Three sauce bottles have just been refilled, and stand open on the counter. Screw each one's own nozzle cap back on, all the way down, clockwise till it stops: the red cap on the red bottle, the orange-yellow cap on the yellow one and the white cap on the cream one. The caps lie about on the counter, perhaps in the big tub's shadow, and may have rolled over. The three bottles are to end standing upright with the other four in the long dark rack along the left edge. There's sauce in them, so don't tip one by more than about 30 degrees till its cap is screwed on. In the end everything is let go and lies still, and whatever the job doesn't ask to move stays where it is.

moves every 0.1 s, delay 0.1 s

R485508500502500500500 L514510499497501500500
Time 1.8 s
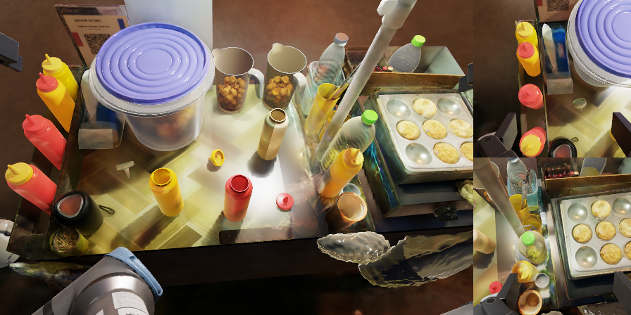C561 R597580328502587549600499497087 L414584332500589546600500500088

R471517499504501501500 L527520498495502500500
R453524498507500501500 L543531497492503500495
R447525497508500500500 L548535497490503500495
R440519493509499500500 L555535499488503500493
R439513490509499500500 L556533501488503501500
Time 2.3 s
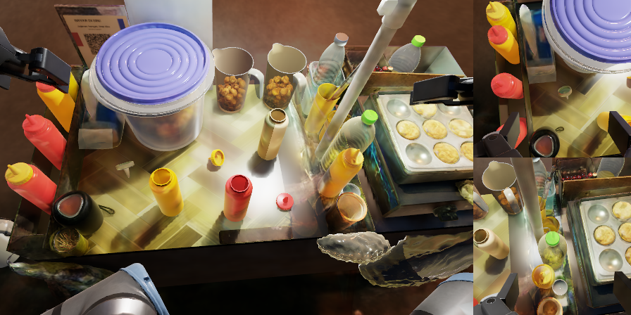C561 R580588327502583556600500497087 L430595331501593536600500496083

R438505486509499500500 L557530504487502501500
R437501485510499500500 L558529505487502501500
R438497482510499500500 L558526507486502501500
R438494482510499500500 L559524506486502501500
R440501481511499500500 L559523507486501501495
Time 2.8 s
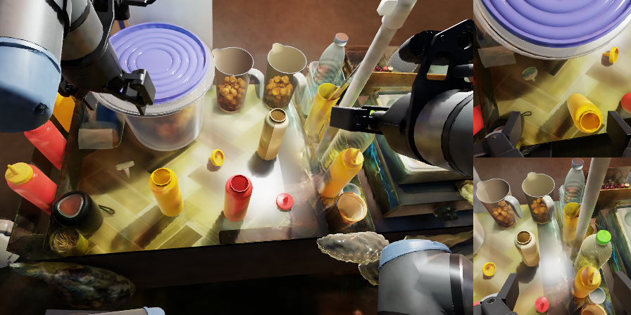C561 R552590321501574568600500498087 L457608333501599516600500493081

R439509481511500500500 L560522508486501501495
R445524482512500501500 L559523508486501501493
R451534484512500500500 L559523507486501501500
R461547487512499500500 L559526505488501501500
R467552489511500499500 L559527504490501501500
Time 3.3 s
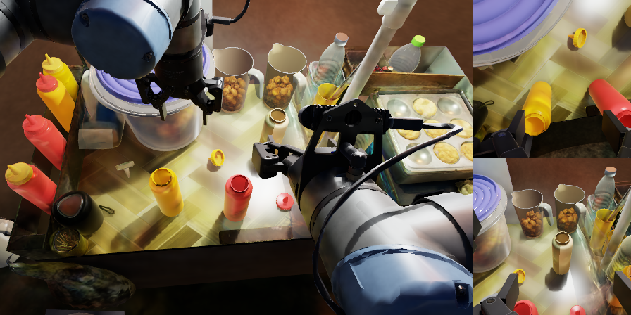C561 R527599313501560580600500499087 L484619336499600493600500491074

R476558492509500500500 L557531501492500501500
R480559493509500500500 L555533499493499501500
R485562494508500500500 L553537495496499500500
R486562494509500500500 L551539494
R488562495508500500500 L548542490502498499494
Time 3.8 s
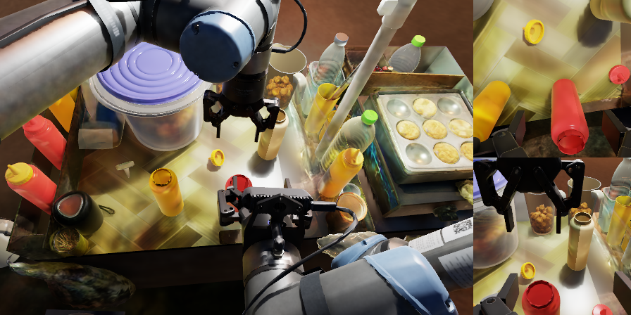C561 R517626309501547588600500499087 L510634336498598483600500491074

R489562495508500500500 L546545488503497500494
R489562495508501500500 L543547484506496500493
R489562495508500500500 L541548483507497500500
R489556495507500500500 L539549482508497500500
R491549496506500499500 L539549482508497500500
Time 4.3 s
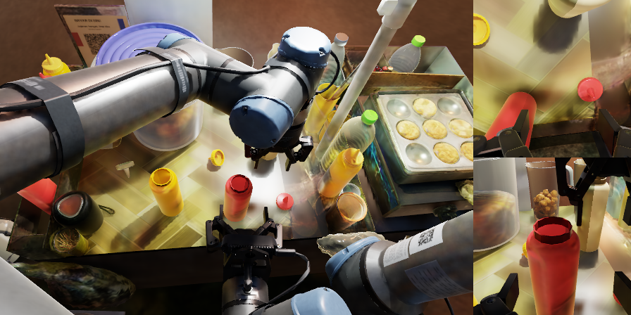C561 R512655307502536593600500498087 L530655329500600491600500496067

R495528497504500500500 L535543484507497500500
R498511499 L530538486506497500500
L517522492503498500500
L507510496
hold
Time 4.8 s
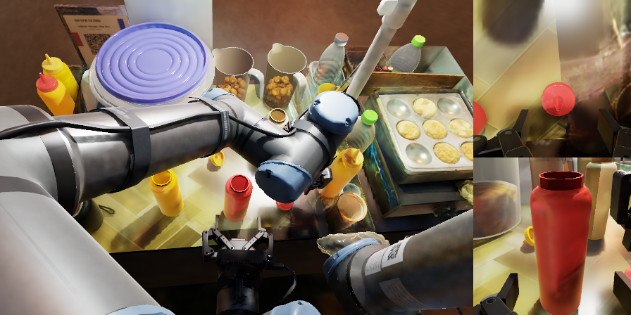C561 R510665306502531595600500498087 L543671323500600500600500500067

hold
L499510499
L498520498
L497529498500500500494
L498531499500500500494
L499528499500500500493
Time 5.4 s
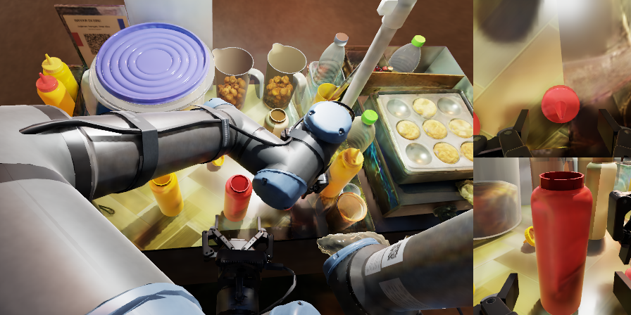C561 R510665306502531595600500498087 L543678323500600500600500500064

L499524500
L499513500500500500492
L500506500500500500493
L500500500500500500460
L500501500500500500460
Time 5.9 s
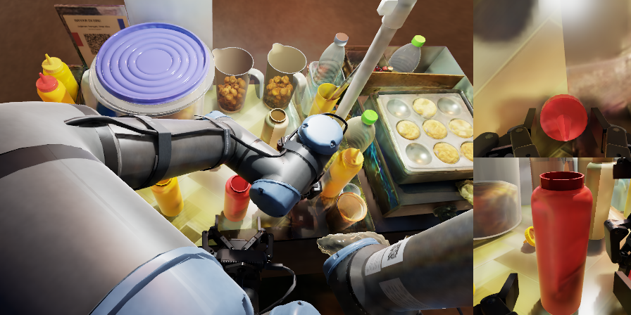C561 R510664306502531595600500498087 L542685323500600500600500500053

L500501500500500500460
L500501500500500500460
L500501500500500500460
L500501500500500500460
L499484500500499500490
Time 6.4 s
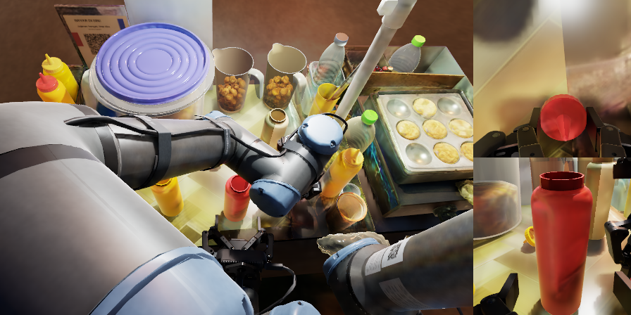C561 R510664306502531595600500498087 L543685323500600500600500500045

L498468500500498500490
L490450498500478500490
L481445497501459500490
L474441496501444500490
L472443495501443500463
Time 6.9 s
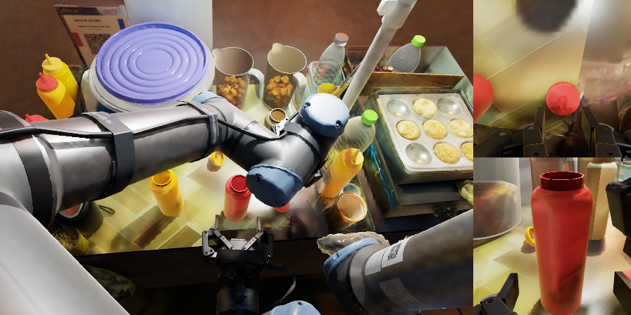C561 R510664306502531595600500498087 L538668321500600500594500533032

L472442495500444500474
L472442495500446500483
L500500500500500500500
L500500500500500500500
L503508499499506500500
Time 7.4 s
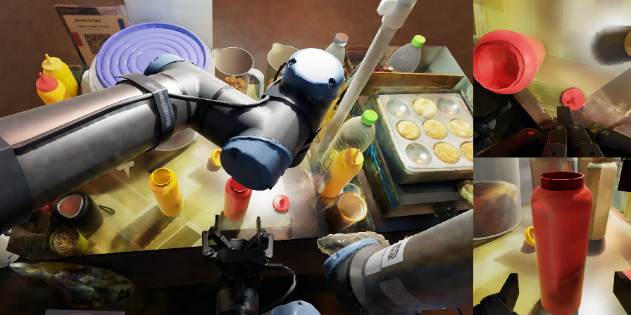C561 R510664306502531595600500498087 L529650320499600500559500581000

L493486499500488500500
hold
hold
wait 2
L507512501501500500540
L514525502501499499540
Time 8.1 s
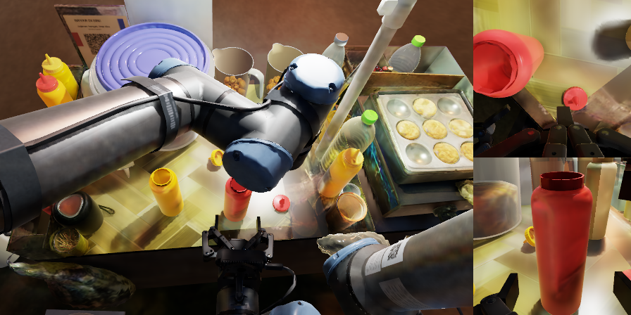C561 R510664306502531595600500498087 L529650320499600500557501582000

L522542503500510500540
L525549504500522500540
L524547503500528500539
L520540503500524500527
L510524500499513500515
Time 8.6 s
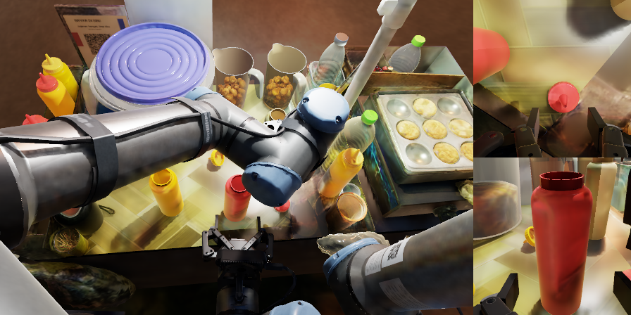C561 R510664306502531595600500498087 L538668321500600501575499566055

L505511500499505500500
hold
hold
hold
L499510500
L499520499500501501500
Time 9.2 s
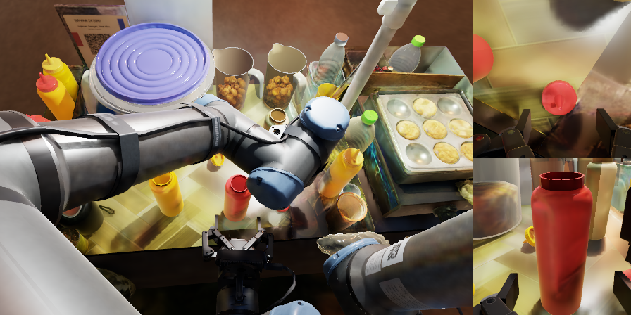C561 R510664306502531595600500498087 L541672321500600500580500560064

L499529498
L499531498
L499528499
L499524499
L499513499499500500489
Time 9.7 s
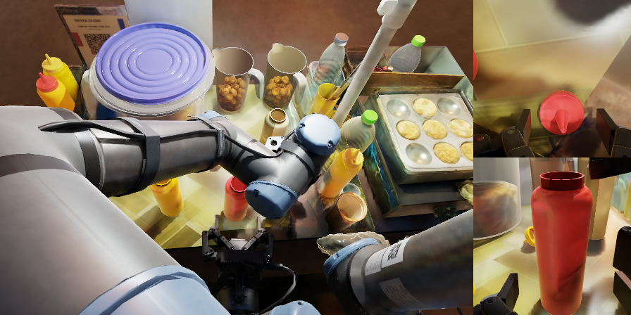C561 R510664306502531595600500498087 L540684321500600500581500559064

L499506499499500500489
L500501499500500500460
L500501500500500500460
L500501500500500500460
L498498498500500500460
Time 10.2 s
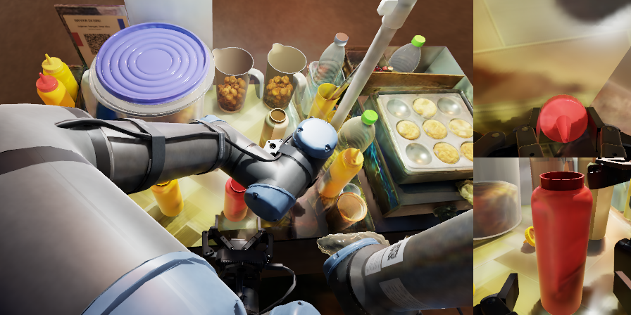C561 R510664306502531595600500498087 L540686321499600500581500559046

L499499499500500500460
L499499499500500500460
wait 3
L499485500500499500490
L499471500
L493453499500488500490
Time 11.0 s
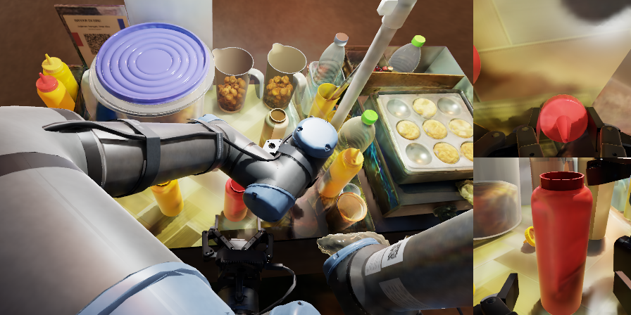C561 R510664306502531595600500498087 L539683320499600500580501560046

L487447498501478500490
L481443497501469500490
L479444497501467500490
L478445497501467500490
L478444496500468500490
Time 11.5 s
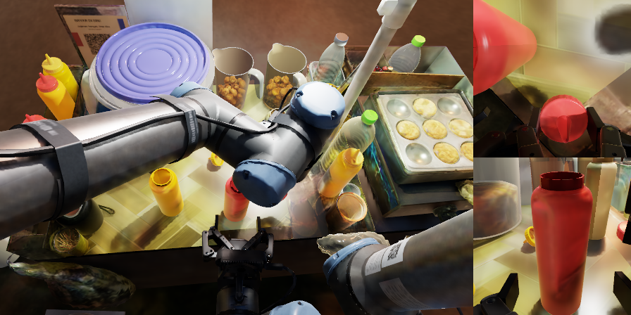C561 R510664306502531595600500498087 L532659319499600500551501586046

L477445496500468499490
L476445496500466498490
L473463496501463499490
L470481496500461499490
L480497497500475500490
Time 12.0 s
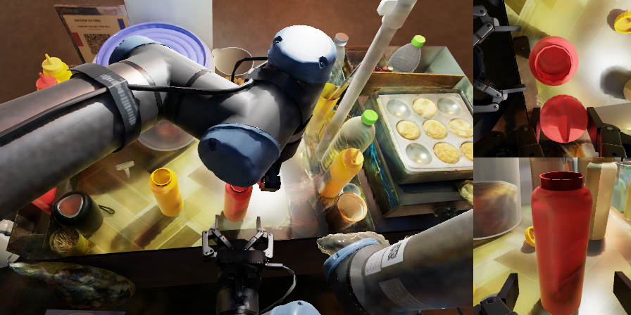C561 R510664306502531595600500498087 L520637317500600500499500600046

L491499499500490500490
hold
hold
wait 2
R500506509 L490505499
R499512517500501499500 L480510497
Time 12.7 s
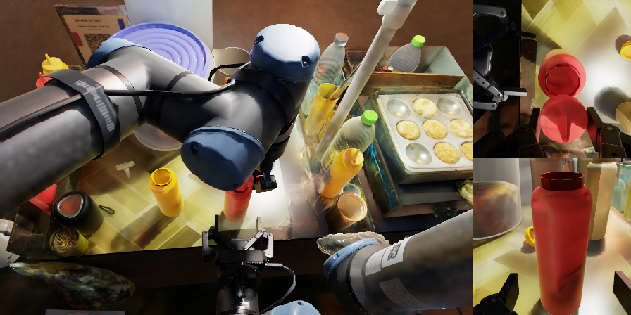C561 R510665306502532595600500498087 L516637316500600500483500599046

R500514524500501499490 L478514497
R500512525500500499490 L485513498
R501509525500500500485 L493509500
R501508524500500499494 L497503500
R501505514500500499495
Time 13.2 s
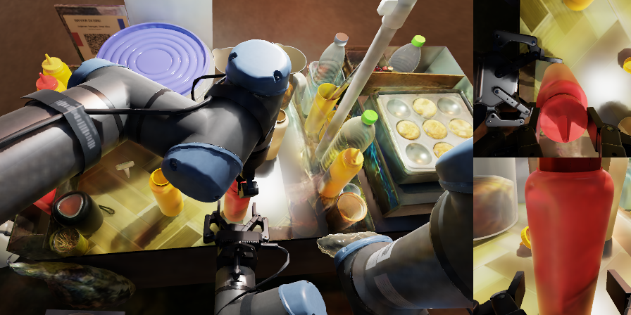C561 R509670316502532595600500497074 L510642315500600500483500599046

R501502506
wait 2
L499501499
L499502499
L499503500
L500502500
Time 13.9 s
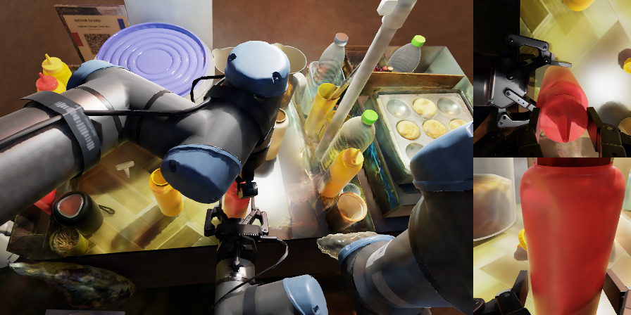C561 R510671319503532595600499497071 L509642315500600500483500599046

L500503500
L500504500
L500504500
L500504500
L500504500
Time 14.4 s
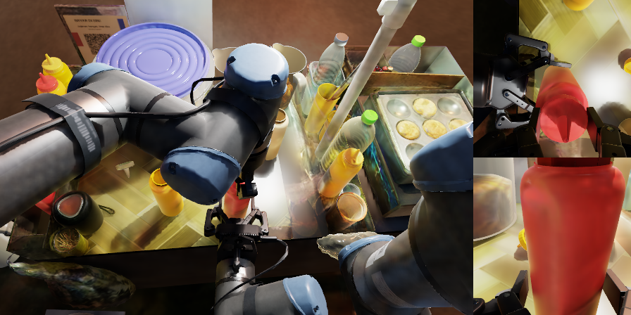C561 R510671319503532595600499498071 L509643315500600500483500599046

L500504500
L500504500
L500500500
hold
hold
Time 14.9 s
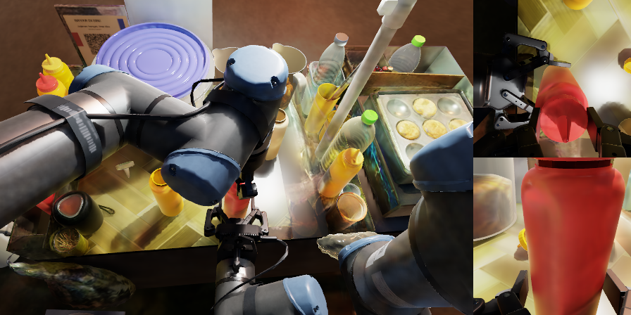C561 R510671319503532595600499498071 L509643315500600500483500599046

hold
R500500500500500500460 L500500500
R500500500500500500460
R500500500500500500460 L500500500500501500490
R500500500500500501460
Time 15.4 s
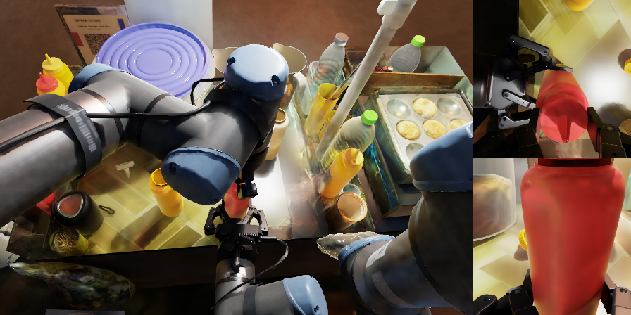C561 R510671319503532595600499498058 L509643315500600500484500599046

R500500500500500501460
R500500500500500500460
hold
hold
L500500500500515500490
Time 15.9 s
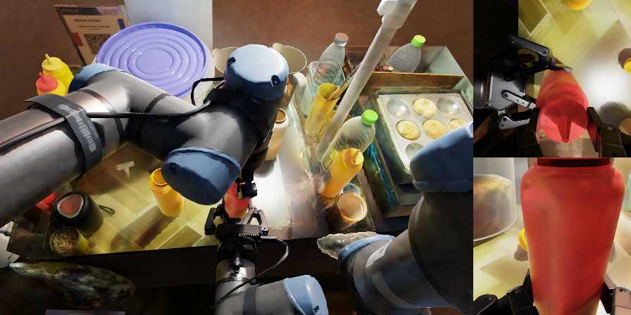C561 R510671319502532595600499498058 L509643315500600500484500599046

L500500500500529500490
L500500500500540500490
L500500500500539500490
L500501500500525500490
L500502500500510500490
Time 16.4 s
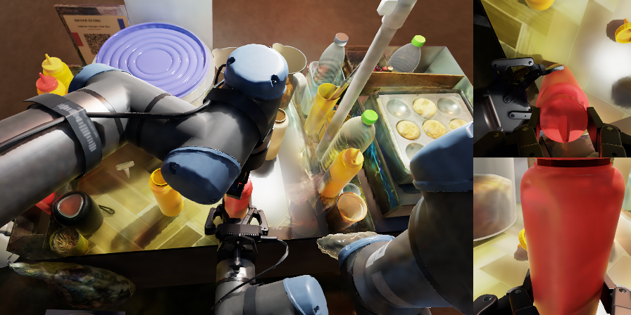C561 R510671319502532595600499498058 L509643315500600500530500595046

L500502500
L500503500
L500503500
L500504500
L500503500
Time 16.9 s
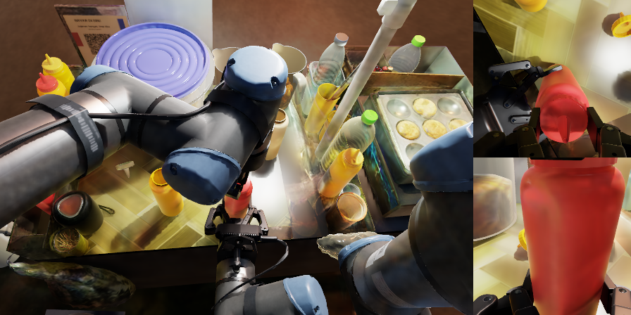C561 R510671319502532595600499498058 L509644315500600500535500594046

L500503500
L500500500
hold
L500499499
hold
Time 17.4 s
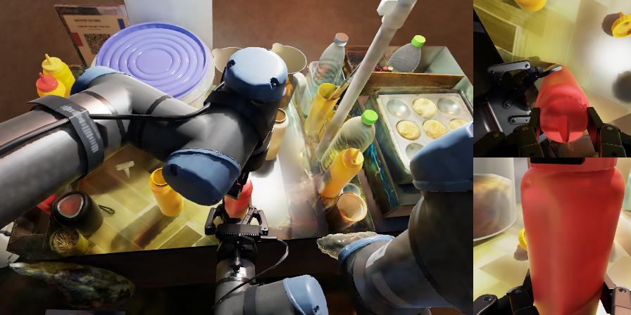C561 R510671319503532595600499498058 L509644315500600500535500594046

L500500500500508500490
L500500500500516500490
L500500500500533500490
L500500500500543500490
L500500500500551500490
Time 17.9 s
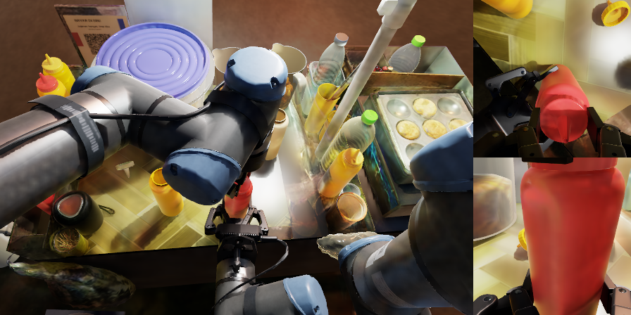C561 R510671319503532595600499498058 L509644315500600500558500581046

L500500500500551500490
L500500500500550500490
L500500500500548500490
L500500500500543500490
L500500500500539500490
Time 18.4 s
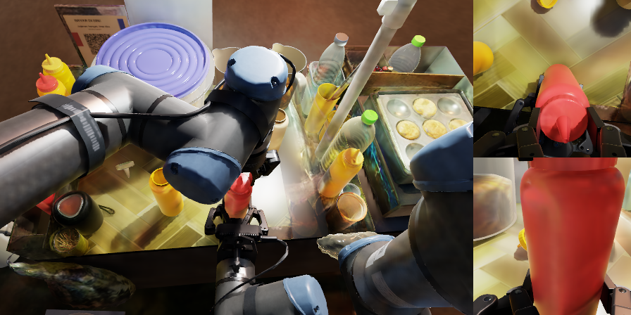C561 R510671319503532595600499498058 L509644315500600500599500515046

L500500500500534500490
L500500499500533500490
L500500500500500500490
L500500500500500500490
L500500500500497500490
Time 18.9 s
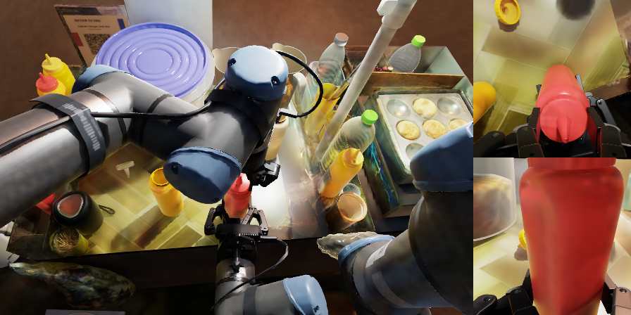C561 R509671319503532595600499498058 L509644315500600500597500478046

L500500500500509500490
hold
L500500500500508500490
L500500499500516500490
L500500499500522500490
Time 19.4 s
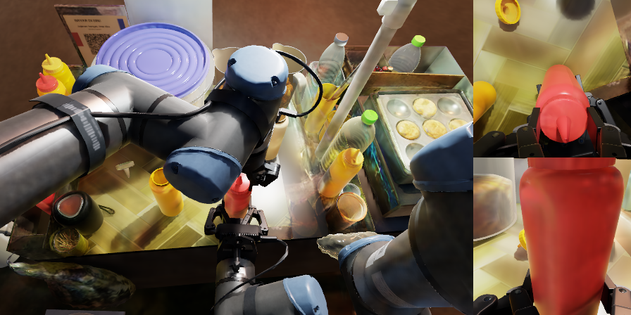C561 R509671319502532595600499498058 L509644315500600500595500470046

L500500499500522500490
L500500500500514500490
L500500500500506500490
hold
hold
